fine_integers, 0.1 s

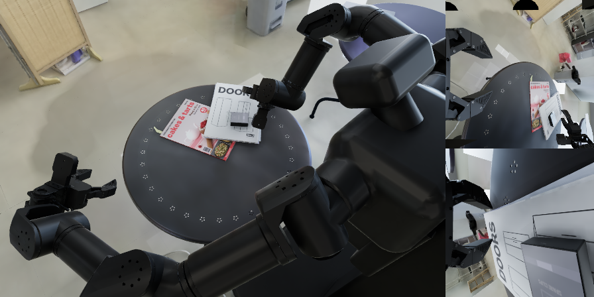R 558 -249 22, 57 -45 -68, 75 62 22, 71. L 539 444 139, 41 -58 -71, -88 -46 -13, 76. Camera -59 484 981, 43 -38 -82, -66 -75 0
55791,-24918,2237,10957,20580,-1790,7098,53881,44438,13933,22421,-14389,10213,7624

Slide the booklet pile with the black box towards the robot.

55277,-25262,4210,10619,20704,-1889,7164,53881,44439,13932,22421,-14371,10215,7558
